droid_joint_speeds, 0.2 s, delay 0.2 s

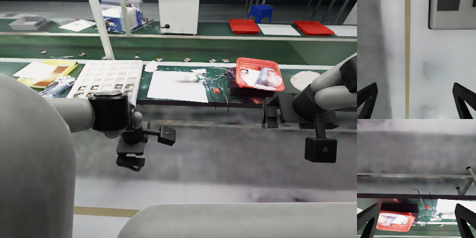R joints 51 98 100 -141 16 -49 -88, 350 -198 259, 33 -2 -94, 4 100 -1, 89. L joints -54 73 -74 -142 -8 58 -58, 348 176 132, 0 0 -100, -100 2 0, 89. Torso joints 600. Base. Camera 63 60 580, 69 0 -72, -1 -100 0

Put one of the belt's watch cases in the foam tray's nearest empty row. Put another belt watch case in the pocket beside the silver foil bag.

[0.00, 0.00, 0.00, 0.00, 0.00, 0.00, 0.00, 0.01, 0.00, 0.00, 0.00, 0.00, 0.00, 0.00, 0.00, 0.01, 0.000, 0.049, 0.008, 0.00]
